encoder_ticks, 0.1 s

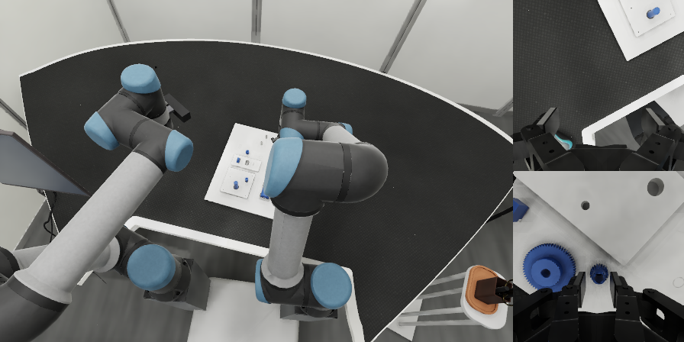R joints -180 -68 111 -133 -90 151, 544 -116 48, 0 0 -100, -48 88 0, 27. L joints -203 -116 117 -89 -90 17, 326 259 295, -3 2 -100, -64 -77 0, 85. Camera -124 -36 1061, 47 2 -88, 9 -100 2
1,1271,3316,532,1023,3769,27,-261,726,3376,1039,1028,2240,85

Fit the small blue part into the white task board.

1,1280,3322,520,1023,3770,27,-261,726,3376,1039,1028,2240,85
